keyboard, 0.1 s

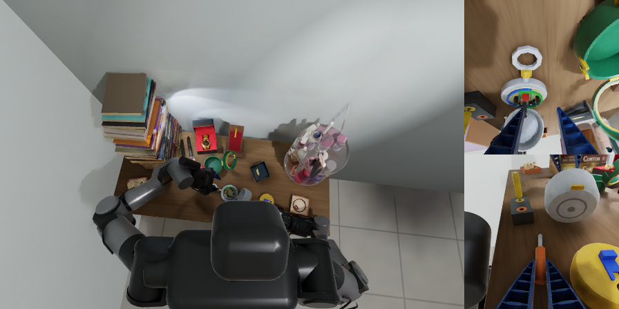R 153 1230 104, -89 35 28, 29 0 96, 13. L -53 1158 242, 48 88 2, 17 -11 98, 39. Camera 1239, 1 95 32, 100 -1 0

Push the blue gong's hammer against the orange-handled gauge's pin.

R> a1 r10 x13 L> d3 f4 s7 k1 e2
